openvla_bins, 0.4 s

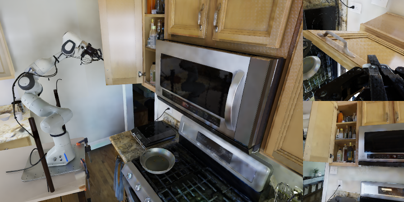R -409 -348 1649, 78 52 35, 53 -84 7, 0. Camera 1078, 0 -91 -41

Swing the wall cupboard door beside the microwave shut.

137 142 98 128 127 124 1
